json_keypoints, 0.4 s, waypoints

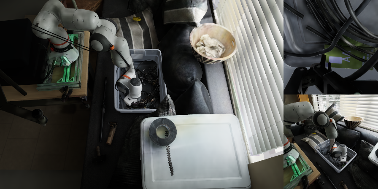R 446 -308 -305, -5 -17 -98, 100 -6 -4, 80. Camera 472 -909 1149, 2 45 -89, 100 -6 0
{"arm": {"points": [452.0, -287.7, -186.6, 396.1, -305.1, -302.7, 495.6, -311.2, -306.7]}}

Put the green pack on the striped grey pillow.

{"arm": {"points": [453.4, -292.1, -145.1, 406.8, -296.1, -262.5, 486.1, -300.3, -266.9]}}
